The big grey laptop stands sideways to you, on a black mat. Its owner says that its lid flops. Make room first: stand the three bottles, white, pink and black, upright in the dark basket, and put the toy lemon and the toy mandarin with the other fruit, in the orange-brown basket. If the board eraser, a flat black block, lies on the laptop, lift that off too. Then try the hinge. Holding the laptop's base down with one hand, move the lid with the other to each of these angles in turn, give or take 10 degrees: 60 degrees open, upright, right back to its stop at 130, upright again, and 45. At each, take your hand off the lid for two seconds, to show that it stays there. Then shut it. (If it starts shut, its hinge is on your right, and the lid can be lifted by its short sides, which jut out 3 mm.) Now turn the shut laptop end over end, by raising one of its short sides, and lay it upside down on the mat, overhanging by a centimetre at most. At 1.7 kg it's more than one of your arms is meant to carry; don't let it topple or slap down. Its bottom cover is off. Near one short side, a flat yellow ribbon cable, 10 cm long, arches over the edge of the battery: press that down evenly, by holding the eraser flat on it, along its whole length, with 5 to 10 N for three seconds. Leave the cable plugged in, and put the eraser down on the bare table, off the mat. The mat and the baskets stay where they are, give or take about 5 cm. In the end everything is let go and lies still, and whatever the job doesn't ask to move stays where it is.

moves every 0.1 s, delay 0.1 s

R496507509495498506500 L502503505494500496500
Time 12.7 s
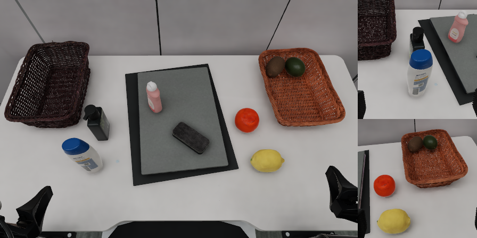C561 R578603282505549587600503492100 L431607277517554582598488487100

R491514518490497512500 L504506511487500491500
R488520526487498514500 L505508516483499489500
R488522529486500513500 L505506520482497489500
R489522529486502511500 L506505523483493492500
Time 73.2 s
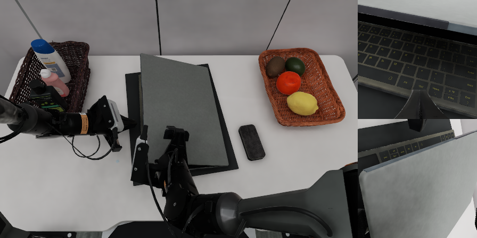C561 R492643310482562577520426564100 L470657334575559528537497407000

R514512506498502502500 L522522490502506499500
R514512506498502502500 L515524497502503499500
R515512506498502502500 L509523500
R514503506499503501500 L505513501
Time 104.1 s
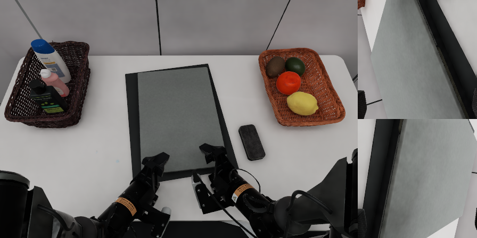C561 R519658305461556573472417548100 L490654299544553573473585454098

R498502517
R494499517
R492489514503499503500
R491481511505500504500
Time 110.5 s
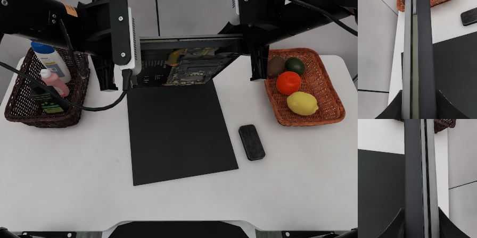C561 R519585335439573531493456589023 L484581332555573541508543410023

R506448463512504511490 L508456464503498488490
R505449465513504511490 L508457464502498487490
R505449466514504512490 L508459464501497487490
R505450467515504512490 L509462463501497487490
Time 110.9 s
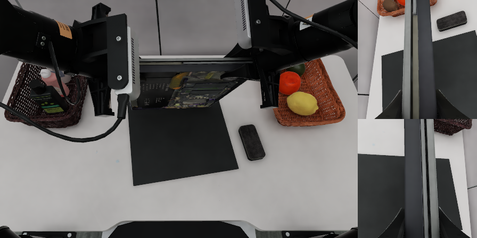C561 R521585320438574527495462593023 L486581318556576533506536407023

R505450468516504512490 L510464462500497487490
R504451468516504512490 L510466461498497486490
R504451469516504513490 L510467460497496486490
R503451470517504513490 L510468460496496485490
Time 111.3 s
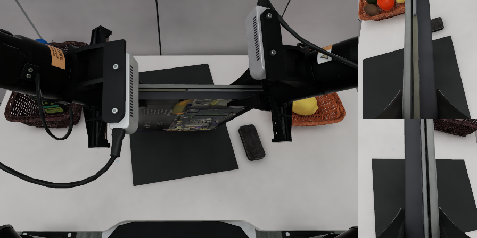C561 R522585305437574524497467595023 L487580304557578526503530405023

R503454471516504513490 L510471460494495485490
R503457472516503513490 L511474459493495485490
R503460472515502514490 L512477458492495484490
R501459483516502513490 L511476468494494485490
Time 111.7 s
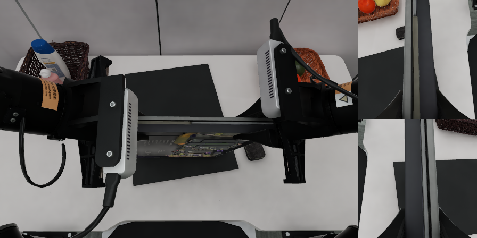C561 R523586290436574520499473596023 L488582291558579519502522403023

R500464498517502511490 L509480484495494486490
R500468511517502509490 L508484497497494487490
R501479523513503507490 L505495508494494489490
R502488529509504505490 L500504515490493491490
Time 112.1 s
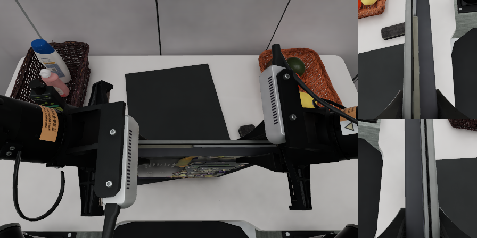C561 R523588284436575516499478598023 L489584284559579515503517401023

R502489528508504505490 L500505514490493493490
R505493538507506505521 L496507523491489491516
R507496546505507505521 L493510531492486490516
R508499548503508505516 L492511535494485490513
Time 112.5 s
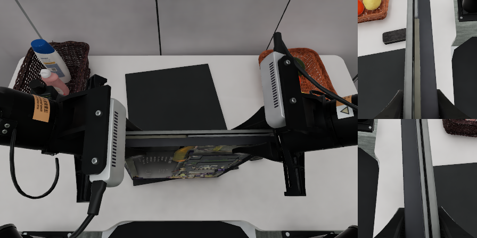C561 R523588290432571518503478598034 L486586289565575513509509401030

R505502536499505505500 L494506533500490491500
R502500523499502504500 L497502525501494493500
R500497519499501505510 L499502520500495495510
R499497516499501505510 L500502518500496495510
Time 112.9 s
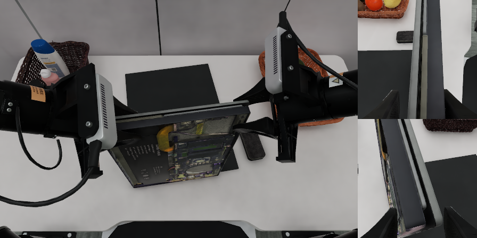C561 R525590302431569521511481598045 L483588298569570518521505402040

R498496514499501505505 L500503518499496496505
R498496512499501504500 L500503516499496496500
R499496512500501504500 L501502514499496497500
R499495512500501504500 L501502514500496497500
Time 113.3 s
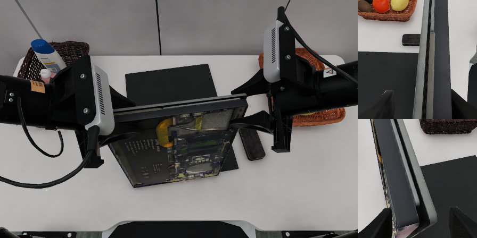C561 R524591306428567520514486598052 L483589302571567520525503403047

R499495512500501504500 L500502514500497497500
R500495512500501504500 L500502513500497497500
R500495508 L501502510
R500494505 L502501507
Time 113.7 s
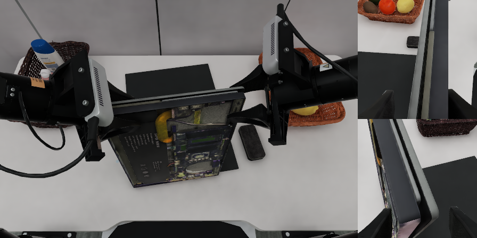C561 R524592309426565519516489598052 L482589304572565522528502404047

R500493503 L502501506
R500494502 L502501505
R501494502 L502501505
R501494502 L502501504
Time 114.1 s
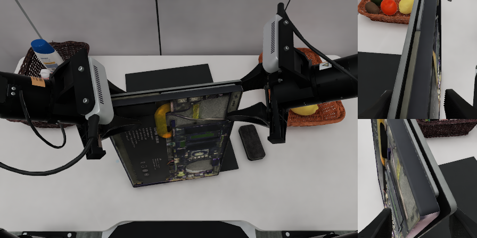C561 R524592309426564520516489598052 L482589305572565523528502404047

R500495501 L502501503
R500497500 L501500502
hold
hold
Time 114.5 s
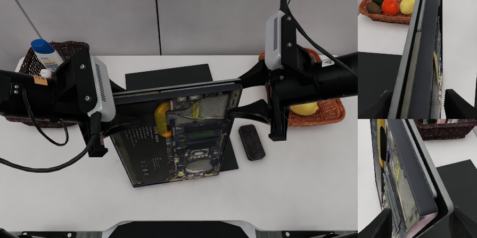C561 R524590310425563521517487598052 L482590306573565523529502404047

hold
hold
hold
hold
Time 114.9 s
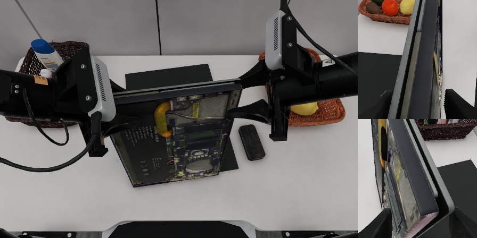C561 R524590310425563520516487598052 L483590306573565523529501404047

hold
R493500502498499502500 L494500500499499500500
R486501504496497505500 L489501502498497499500
R479501505494496508500 L483502501498496499500
R475501505494496509500 L480503499497496499500
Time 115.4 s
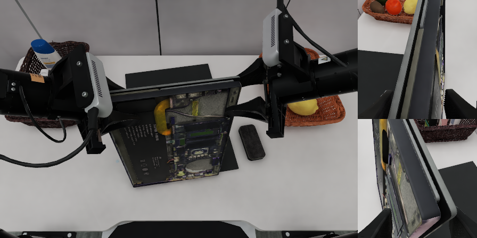C561 R522591311423562518516491598052 L480590308572564525532501405047

R479501509493498509507 L486503504497496493507
R484501515493501509507 L493503509496496487507
R487501518492503510500 L499502514496495483500
R489502520492505510500 L501502516496495481500
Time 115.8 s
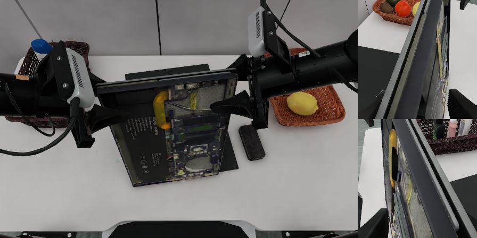C561 R516591315417555511514502599059 L476591311576558528538494408053

R488503528489507511506 L500504525493493482505
R488503536487509512506 L499506534491491482505
R487506541484510511509 L498509539489491484509
R487507542483511511506 L498510540487490485507
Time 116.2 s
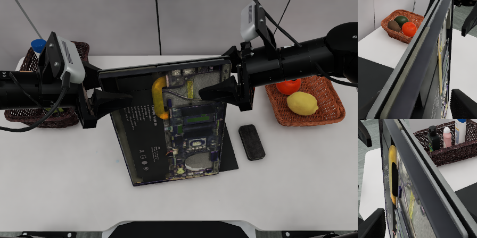C561 R511593325412545511520516597066 L476592321584544532544478413060

R487509539482510509508 L499511539487491486509
R487510536482508508506 L500510539487491487507
R487512535482508506510 L501512538487491489512
R488513533482508505508 L503513537487491490509
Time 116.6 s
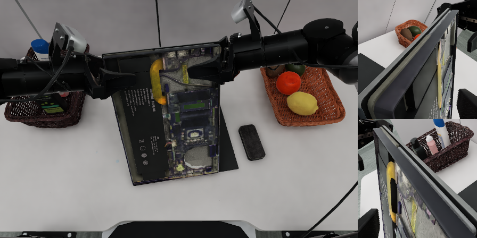C561 R508597340409539514530538588077 L474598336585537536550458425073

R487515532483509504511 L504514536486491492513
R486515530483509503508 L506515534486491492510
R485516528483508502511 L508516533485491493514
R484516526483508502508 L510516532485492493510
